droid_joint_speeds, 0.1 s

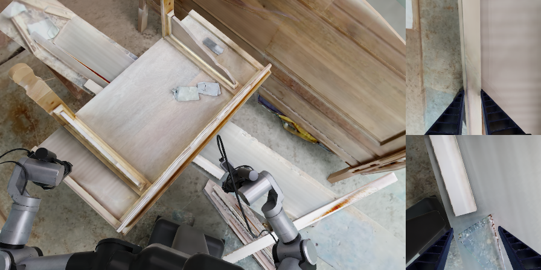R joints -44 -32 39 -101 -51 90 -95, 360 -60 47, 9 28 -95, 87 -48 -6, 75. L joints 37 67 36 -107 66 90 29, 123 586 113, -8 20 -98, 93 -34 -15, 28. Camera 278 97 1220, 18 2 -98, 34 -94 5

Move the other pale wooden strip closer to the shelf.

[0.37, -0.41, -0.47, -0.20, -0.11, 0.22, 0.71, 0.21, -0.01, -0.19, -0.16, 0.05, -0.16, -0.28, 0.11, 1.00]
